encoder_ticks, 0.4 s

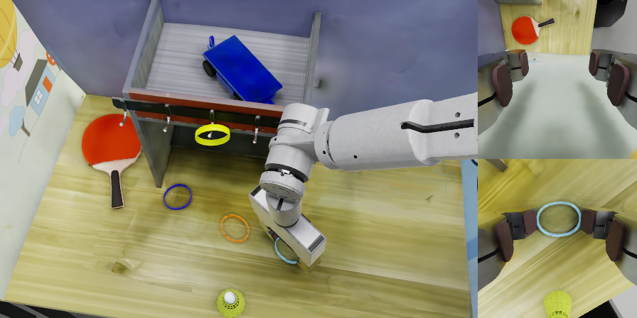R joints -1 105 125 67 -75 44 117, 408 -116 16, 12 -11 -99, -65 -76 1, 64. L joints 143 -53 4 62 -111 -120 -122, 427 433 514, -1 -3 -100, -100 0 1, 102. Camera 61 -51 1092, 45 7 -89, 15 -99 0
2032,3240,3465,2812,1195,2551,3381,64,3670,1441,2088,2759,784,681,656,102

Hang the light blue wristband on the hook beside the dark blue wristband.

2026,3234,3477,2813,1175,2558,3388,60,3670,1441,2088,2759,784,681,656,102
